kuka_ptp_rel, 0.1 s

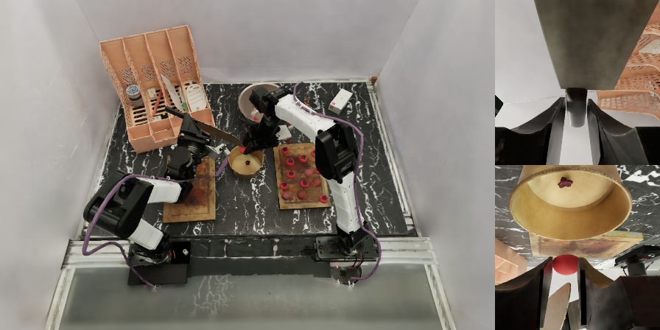R joints 33 125 110 -71 -19 109, 334 8 115, -12 30 -95, -97 -25 4, 27. L joints -27 86 22 67 -16 109, 382 201 226, 98 -18 5, 10 30 -95, 22. Camera -203 23 971, 48 -1 -88, -4 -100 -1

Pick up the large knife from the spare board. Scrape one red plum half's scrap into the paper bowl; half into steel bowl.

R: PTP_REL {A1 0.03, A2 -0.12, A3 -0.12, A4 0.07, A5 1.11, A6 0.30}
R: GRIP(25.1)
L: PTP_REL {A1 0.09, A2 -0.21, A3 0.02, A4 -0.23, A5 -0.06, A6 0.00}
L: GRIP(0.0)
